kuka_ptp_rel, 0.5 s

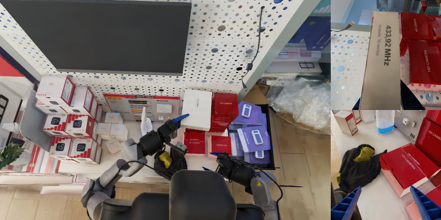R joints 21 -38 -13 -136 99 -67 38, 263 -158 153, 39 70 -60, 87 -49 0, 80. L joints -19 32 -18 -138 -137 -36 -6, 405 -24 393, 61 -80 3, -6 -7 -100, 32. Camera 78 55 1200, 41 2 -91, 5 -100 0

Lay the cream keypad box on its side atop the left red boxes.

R: GRIP(81.2)
L: PTP_REL {A1 1.92, A2 -8.73, A3 -3.73, A4 -1.41, A5 -15.25, A6 -6.12, A7 0.84}
L: GRIP(0.0)
